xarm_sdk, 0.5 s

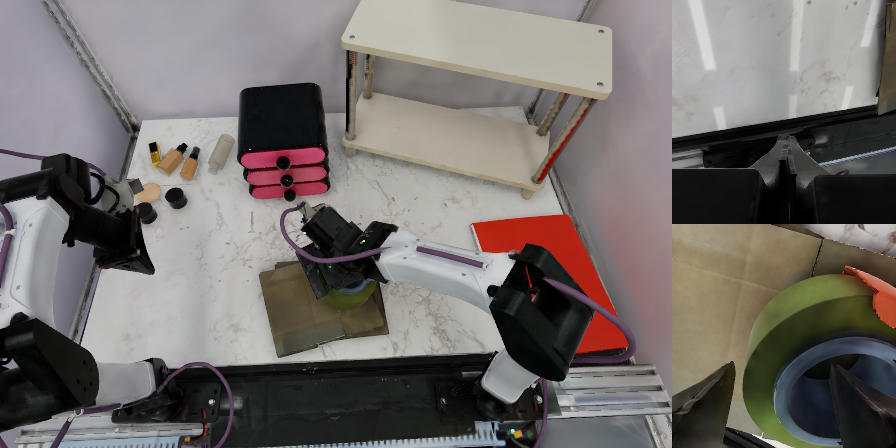R 223 -7 79, 33 34 -88, 52 -85 -13, 66. L 213 325 178, 17 -26 -95, 9 -96 28, 0. Camera -101 -35 858, 51 2 -86, 0 -100 -2
right.set_servo_cartesian([222.8, -6.7, 79.5, -171.3, -27.1, 27.5])
right.set_gripper_position(650)
left.set_servo_cartesian([212.7, 325.2, 177.7, 163.6, -7.8, 7.9])
left.set_gripper_position(0)

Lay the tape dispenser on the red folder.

right.set_servo_cartesian([220.1, -1.8, 74.7, -169.7, -26.9, 27.9])
right.set_gripper_position(649)
left.set_servo_cartesian([212.6, 325.1, 178.0, 163.6, -7.9, 7.9])
